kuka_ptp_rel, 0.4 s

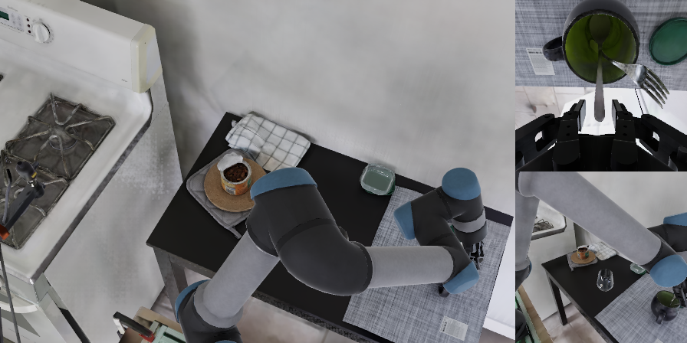R joints -222 -63 99 -141 -107 223, 542 -400 153, 0 -39 -92, 100 5 -2, 32. Camera -324 -236 1615, 49 25 -84, 45 -89 0

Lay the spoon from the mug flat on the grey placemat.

PTP_REL {A1 0.03, A2 -0.09, A3 -0.10, A4 0.26, A5 -0.11, A6 0.45}
GRIP(0.0)
